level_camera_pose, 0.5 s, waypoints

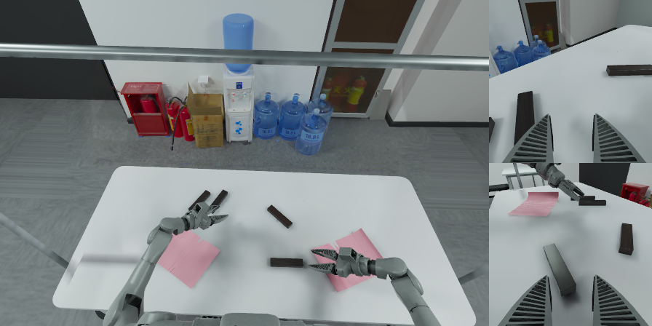R 323 1153 442, -76 56 34, 42 2 91, 65. L -105 1168 690, 62 54 57, 67 0 -74, 62. Camera 1239, 1 75 66, 100 -1 0
R581788360424556534542502591065 L474792423562554557567500426062

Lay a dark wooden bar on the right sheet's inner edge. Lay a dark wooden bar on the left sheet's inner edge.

R557794362416552516519500598066 L438793444545553571584500446063
